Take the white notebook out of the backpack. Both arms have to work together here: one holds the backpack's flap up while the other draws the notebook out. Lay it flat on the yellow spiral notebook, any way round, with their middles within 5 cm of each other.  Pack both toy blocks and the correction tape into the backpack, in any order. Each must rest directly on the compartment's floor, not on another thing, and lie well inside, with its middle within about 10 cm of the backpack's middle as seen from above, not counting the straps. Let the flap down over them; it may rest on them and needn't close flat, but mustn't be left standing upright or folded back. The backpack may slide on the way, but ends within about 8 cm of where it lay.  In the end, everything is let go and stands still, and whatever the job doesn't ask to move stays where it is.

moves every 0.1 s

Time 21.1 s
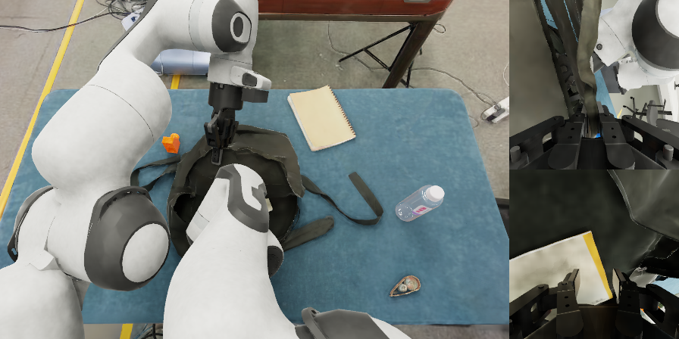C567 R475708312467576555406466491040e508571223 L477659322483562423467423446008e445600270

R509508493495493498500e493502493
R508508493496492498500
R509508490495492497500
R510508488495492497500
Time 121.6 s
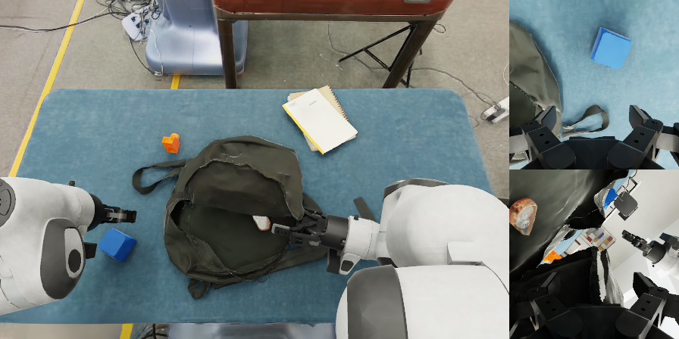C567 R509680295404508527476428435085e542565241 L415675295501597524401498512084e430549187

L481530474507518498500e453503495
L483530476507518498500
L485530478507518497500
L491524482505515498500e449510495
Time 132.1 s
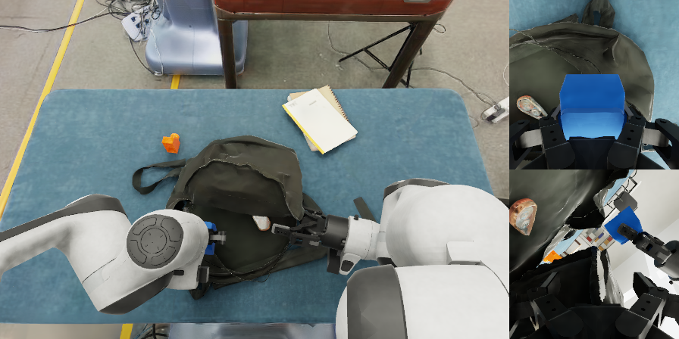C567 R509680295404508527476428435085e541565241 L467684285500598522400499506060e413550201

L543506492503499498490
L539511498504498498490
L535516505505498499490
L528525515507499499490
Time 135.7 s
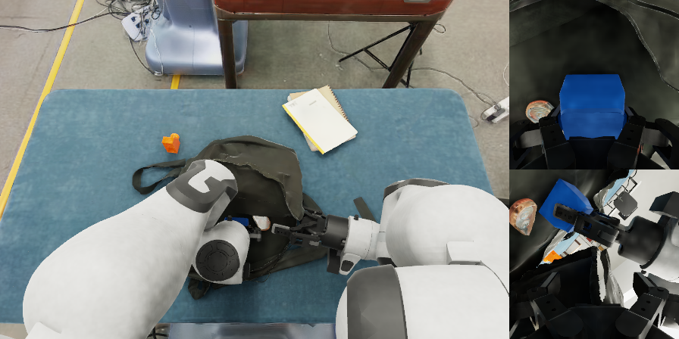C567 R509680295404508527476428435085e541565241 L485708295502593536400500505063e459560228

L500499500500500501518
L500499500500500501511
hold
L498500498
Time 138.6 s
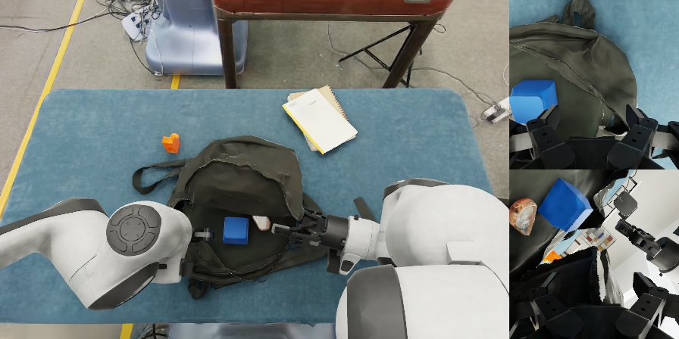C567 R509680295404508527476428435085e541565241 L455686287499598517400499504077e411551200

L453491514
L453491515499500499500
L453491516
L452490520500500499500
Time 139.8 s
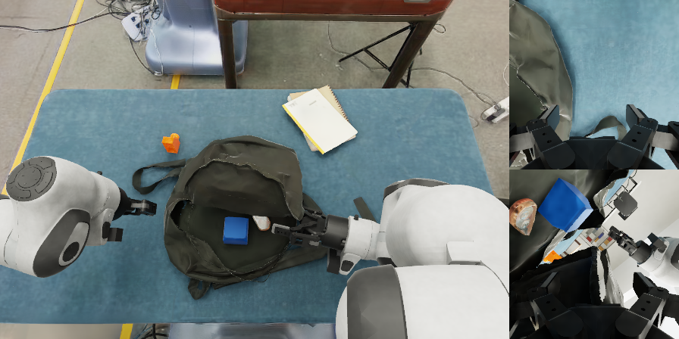C567 R509680295404508527476428435085e542565241 L424686302507599513400506504077e404553204

L484496552507500506500
L487495550508500507500
L489493542508500507500
L491493543508501506500
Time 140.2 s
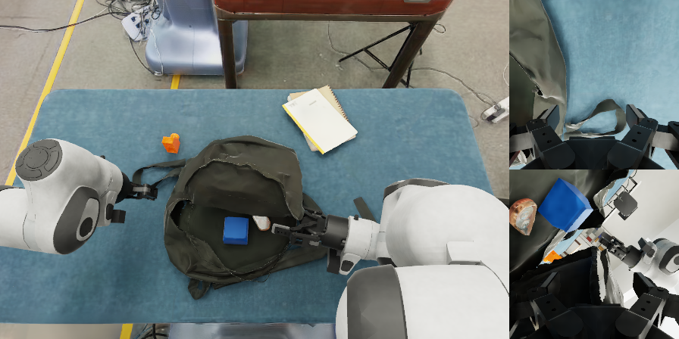C567 R509680295404508527476428435085e542565241 L423687312505599516400505505077e411553214

L491491539507501505500
L493490548509501504500
L493489540508500503500
L500491546509500502500
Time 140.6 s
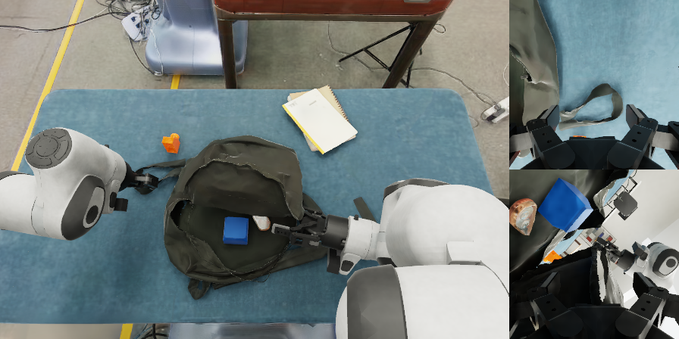C567 R509680295404508527476428435085e542565241 L422688320502598519400500507077e413554220

L507493551510500500500
L513495559511501498500
L512495550509501497500
L513497552509501497500
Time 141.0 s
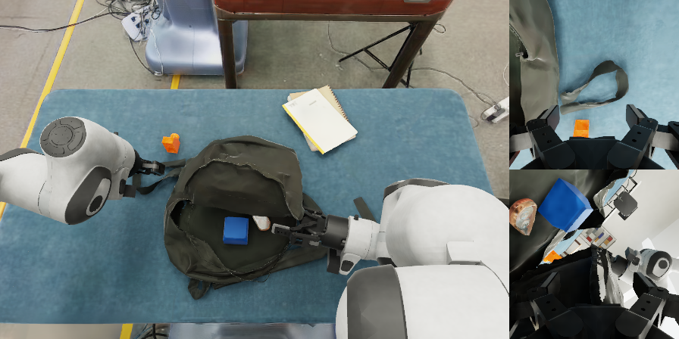C567 R509680295404508527476428435085e542565241 L425688330502597524401499510077e409558227

L514497554510501497500
L515497558511501497500
L514496552510500497500
L512495549510500497500
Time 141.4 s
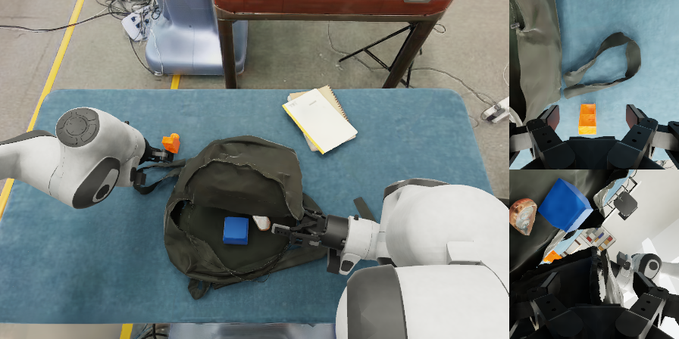C567 R509680295404508527476428435085e542565241 L429690340503596529401499513077e406562234

L510494545510500497500
L508493543509500498500
L506492540509500498500
L505491536508499498500
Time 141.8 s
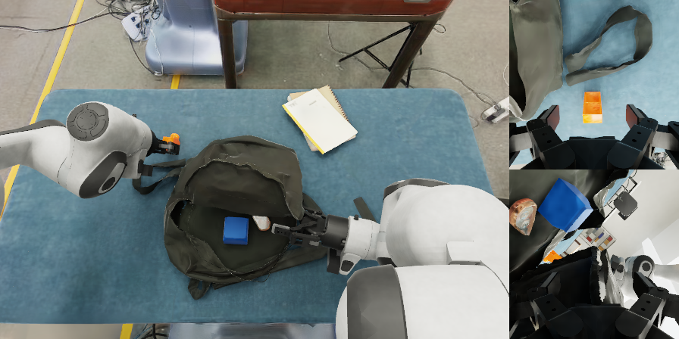C567 R509680295404508527476428435085e542565241 L432691347504594533401499515077e405566239

L504491533508499498500
L503490531507499498500
L503490529507499498500
L502489529507499498500
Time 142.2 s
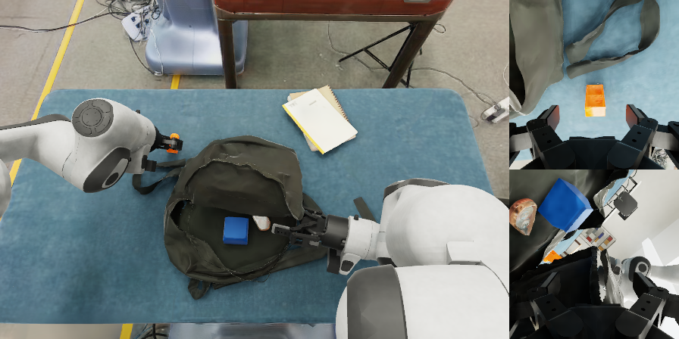C567 R509680295404508527476428435085e542565241 L434692351505594534401500516077e405568242

L502489528508499498500
L501489526507499498500
L500489523507499498500
L499488521506498498500
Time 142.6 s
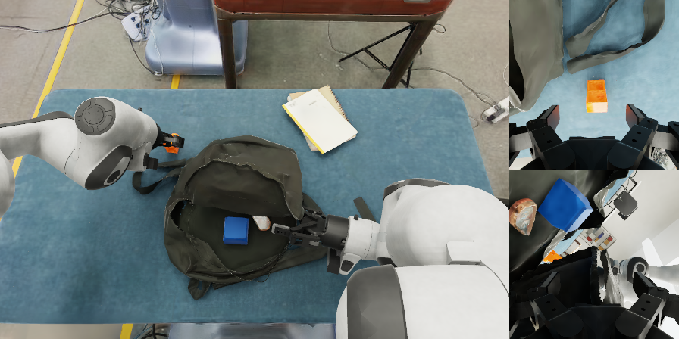C567 R509680295404508527476428435085e542565241 L435692353506593535401500516077e404569243

L498488520506498499500
L498488519506498499500
L498487518506498499500
L499489515505499499500
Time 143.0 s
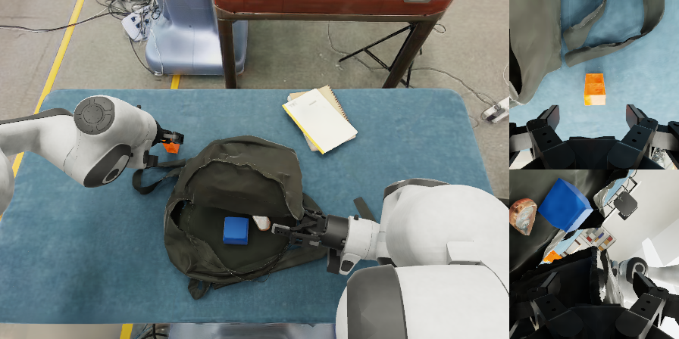C567 R509680295404508527476428435085e542565241 L434690356506592538401500515077e404569244

L499493510503499499500
L500497505
hold
hold
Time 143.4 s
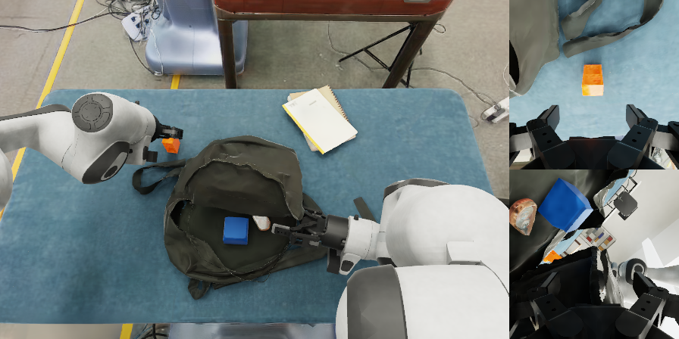C567 R509680295404508527476428435085e542565241 L434689358506591540401500514077e404570244

hold
hold
hold
hold
L500509502500499500488
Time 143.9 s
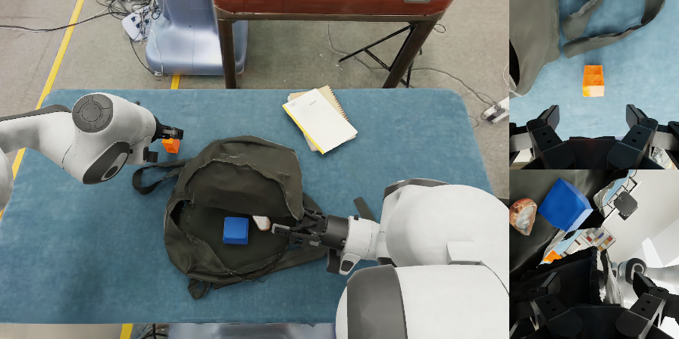C567 R509680295404508527476428435085e542565241 L434689358506591540401500514076e404570244

L500519506500497500488
L501527508500497500491
L502531510
L503524509
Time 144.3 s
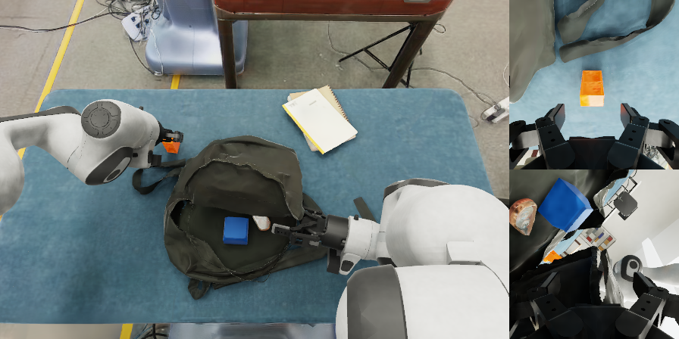C567 R509680295404508527476428435085e542565241 L434696358505591540401500512065e404573248

L502521509
L501517509e492517512
L500515509e491516511
L500510507
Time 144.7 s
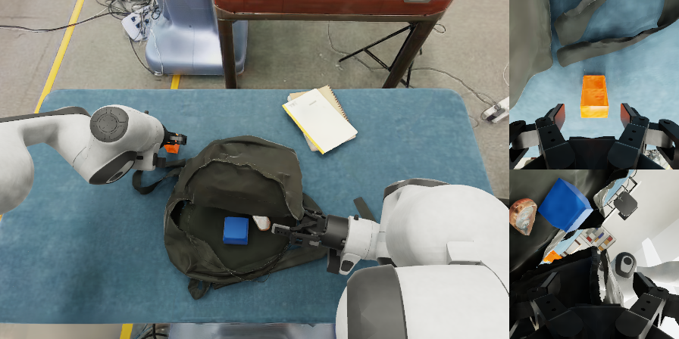C567 R509680295404508527476428435085e542565241 L435702360505591540401500512065e403577252

L499509507
L498508506
L498508505
L498509505e491511505
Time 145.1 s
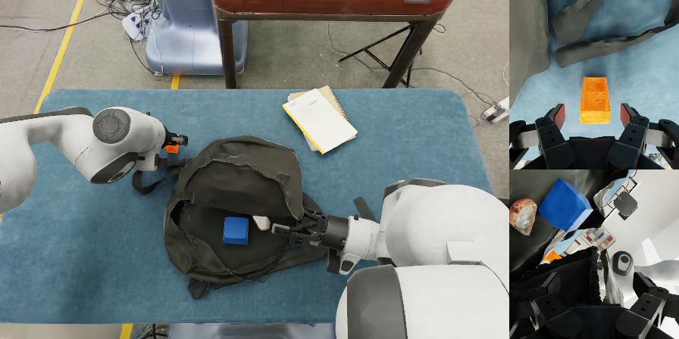C567 R509680295404508527476428435085e542565241 L435704361506591541401501512065e402580253

L498510505e490512505
L498509505
L498506504
L498502504
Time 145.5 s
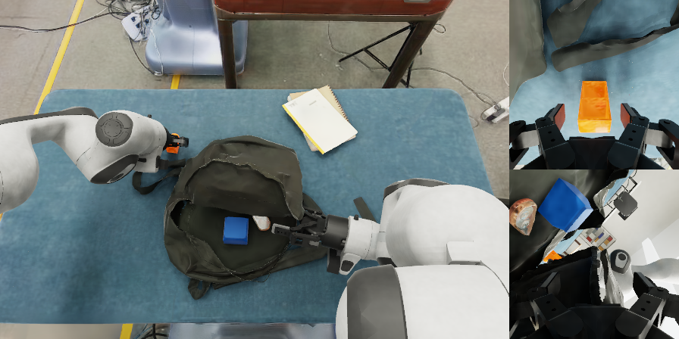C567 R509680295404508527476428435085e542565241 L435707361506591541401501513065e401582255

L498499503
L498498503
L498498502
L498499502
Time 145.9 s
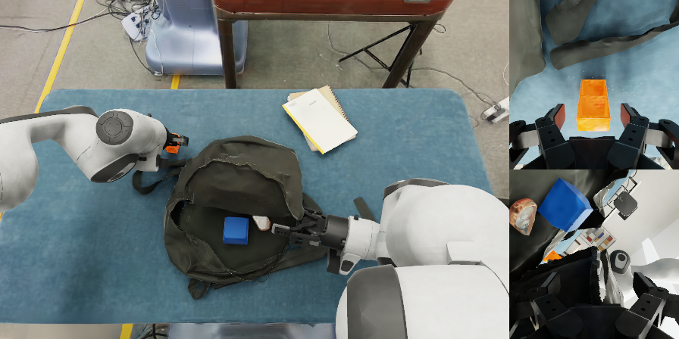C567 R509680295404508527476428435085e542565241 L434707362505591541401500512065e400583255

hold
hold
hold
hold
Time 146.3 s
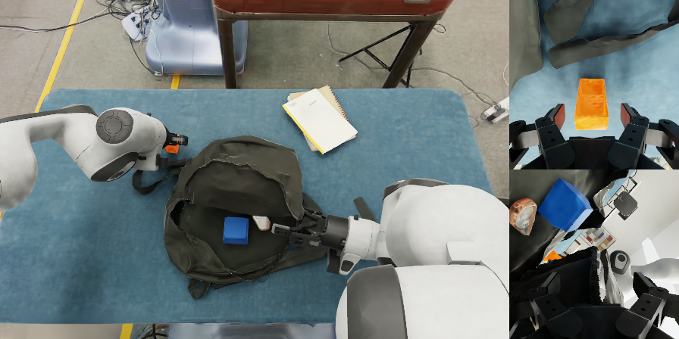C567 R509680295404508527476428435085e542565241 L434707362505591540401500511065e400583255

hold
hold
L500499500500500500460
L500499500500500500460
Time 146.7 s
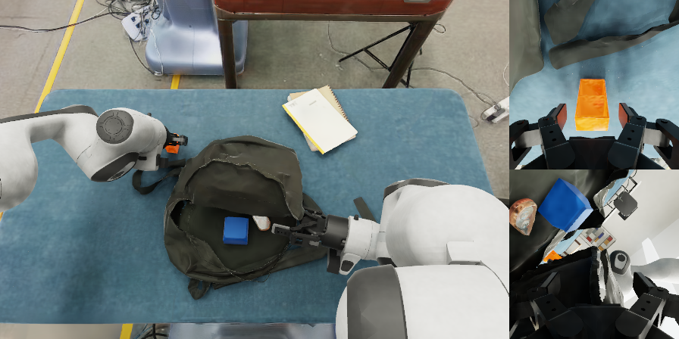C567 R509680295404508527476428435085e542565241 L434707362505591540401500512057e400583255

L500499500500500500460
L500499499500500500460
L500499499500500500460
L500500499500500500466
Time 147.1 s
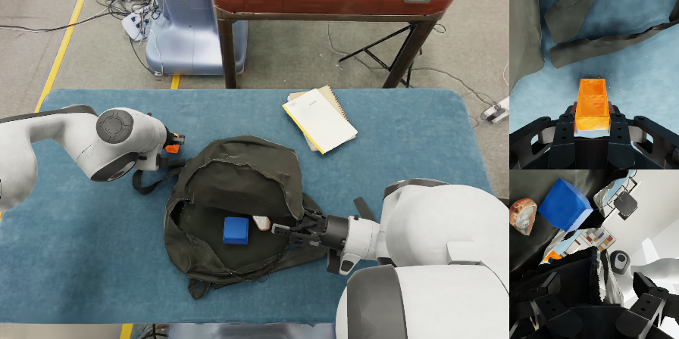C567 R509680295404508527476428435085e542565241 L434707362505591541401500512028e399583255

L500500499500500500471
L500500499500500500472
L500500499500500500472
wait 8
L500483499
L500466499
L499451497
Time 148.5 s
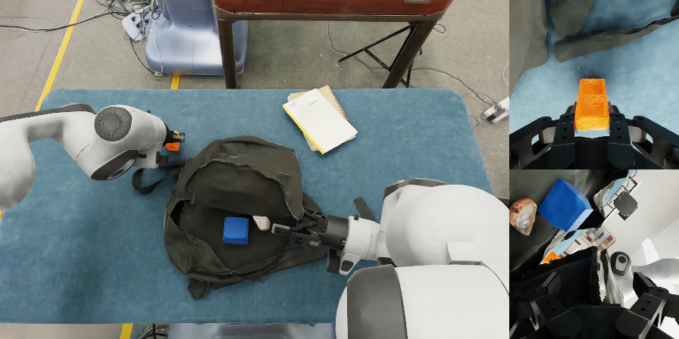C567 R509680295404508527476428435085e542565241 L435703363506591541401502511028e399582253

L496443493
L489450477497502503490
L484461462494502504490
L484476459493503504490e495470463
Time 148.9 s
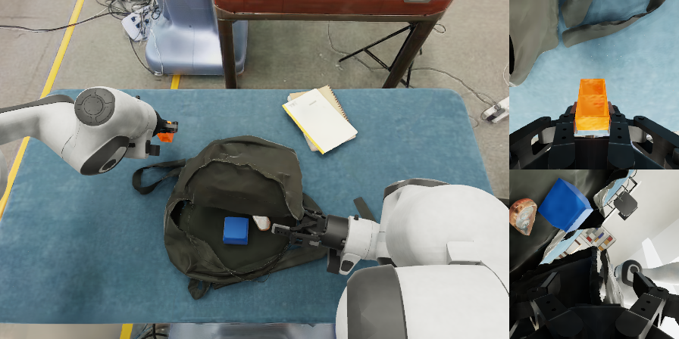C567 R509680295404508527476428435085e542565241 L433689361506591540401502511028e397574245

L482486452493503504490e495473463
L481491449493503503490
L480493446492503502490
L484495457493503502490
